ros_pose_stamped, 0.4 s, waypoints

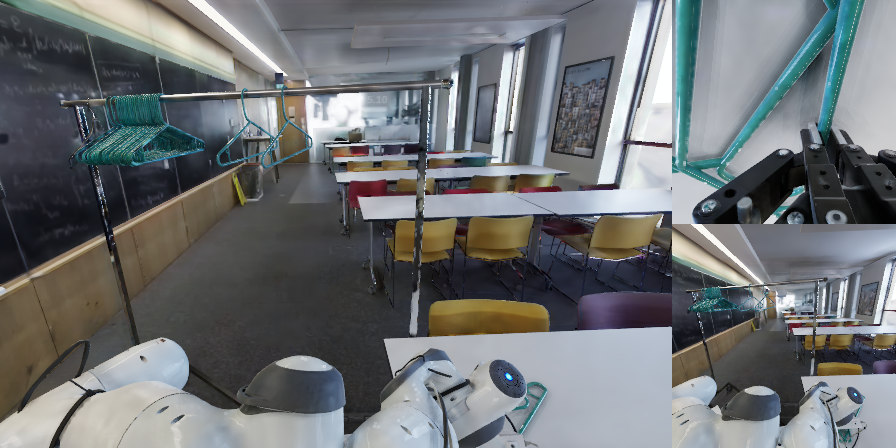R 625 -305 17, 33 36 -87, -72 70 2, 9. Camera -49 -525 772, 71 64 -31, 66 -75 -3
pose: {position: {x: 0.6252, y: -0.3052, z: 0.0169}, orientation: {x: -0.375, y: 0.891, z: 0.106, w: 0.232}}
gripper: {position: 0.0092}

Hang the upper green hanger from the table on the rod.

pose: {position: {x: 0.6243, y: -0.3065, z: 0.0965}, orientation: {x: -0.380, y: 0.891, z: 0.098, w: 0.229}}
gripper: {position: 0.0000}
